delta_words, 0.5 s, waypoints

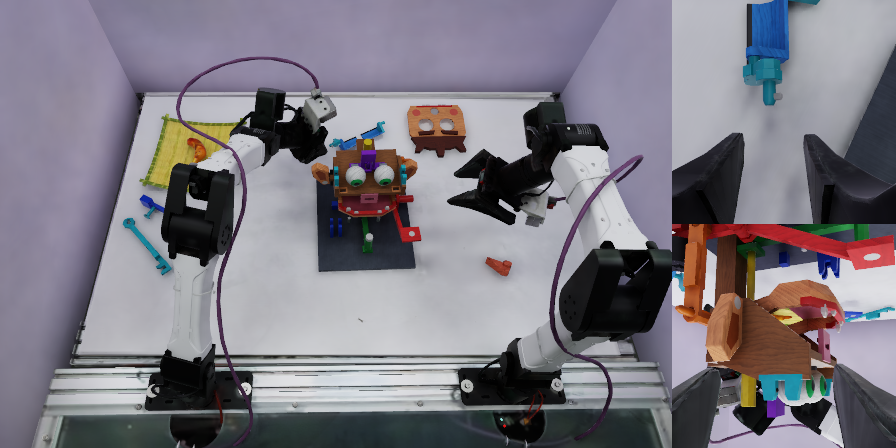R 248 751 501, -47 87 17, -30 2 -95, 60. L -28 877 708, 73 50 46, 49 9 -87, 34. Camera 954, 1 87 49, 100 -1 0

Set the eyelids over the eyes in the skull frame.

R right 0 open 1 L right 14 down 13 away 17 ccw 1 open 1
